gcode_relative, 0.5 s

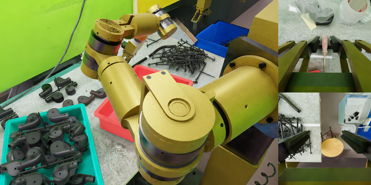R 424 -459 83, -2 1 -100, 2 -100 -1, 91. L 559 10 38, 51 -8 -86, 9 -99 14, 33. Camera -78 635 670, 48 -56 -67, -76 -65 1

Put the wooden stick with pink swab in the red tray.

T2 G91 G1 X3.7 Y0.2 Z-4.2 A0.0 B0.0 C0.0 S33.4
